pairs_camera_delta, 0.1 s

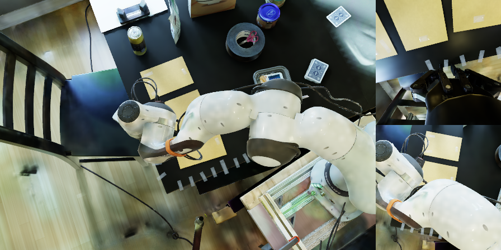R -166 44 1398, 2 24 97, 17 95 -24, 30. Camera 1383, -1 -25 -97

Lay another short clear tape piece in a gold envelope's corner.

position x=+1 y=+0 z=+4 rotation rx=+0.0 ry=+0.2 rz=+0.3 grip=+1
